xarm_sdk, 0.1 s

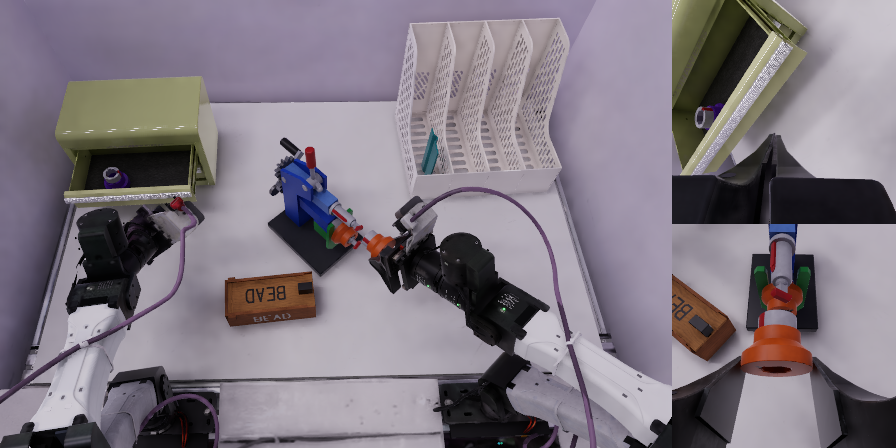R 230 -102 183, 70 63 -34, 67 -74 2, 53. L 316 314 160, 87 -23 -43, -47 -61 -63, 0. Camera -165 16 952, 51 -4 -86, -4 -100 2
right.set_servo_cartesian([229.7, -102.3, 182.7, 176.0, -70.4, 46.0])
right.set_gripper_position(523)
left.set_servo_cartesian([315.6, 314.5, 159.9, -124.2, -39.9, -81.1])
left.set_gripper_position(0)

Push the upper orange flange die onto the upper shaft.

right.set_servo_cartesian([229.6, -102.6, 181.3, 175.9, -70.7, 46.0])
right.set_gripper_position(412)
left.set_servo_cartesian([324.2, 349.2, 149.9, -110.4, -22.3, -85.4])
